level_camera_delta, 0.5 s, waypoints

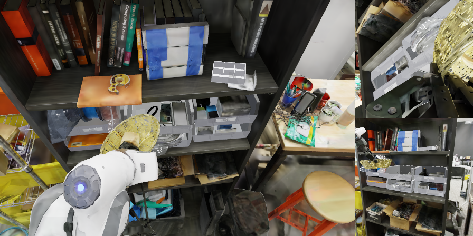R -95 629 360, 18 77 61, -74 -30 60, 6. Camera 1053, 1 77 63, 100 -1 0

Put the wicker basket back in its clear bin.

R562546649523510493494
